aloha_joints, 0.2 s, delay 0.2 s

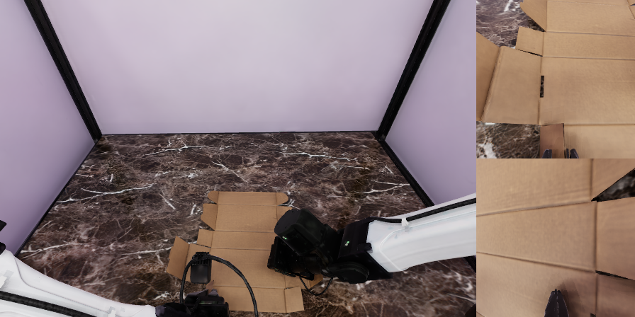R joints 66 97 42 1 9 68, 204 -76 16, 41 43 -80, -6 -86 -50, 0. L joints -92 109 59 -34 -50 -88, 115 66 35, 76 -10 -64, -6 -99 9, 10. Camera -87 1 580, 76 0 -65, 0 -100 -1
[-1.610, 1.909, 1.035, -0.588, -0.873, -1.535, 0.11, 1.151, 1.693, 0.727, 0.019, 0.160, 1.195, 0.00]

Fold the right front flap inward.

[-1.605, 1.917, 1.024, -0.627, -0.888, -1.518, 0.00, 1.149, 1.700, 0.730, -0.003, 0.156, 1.195, 0.00]
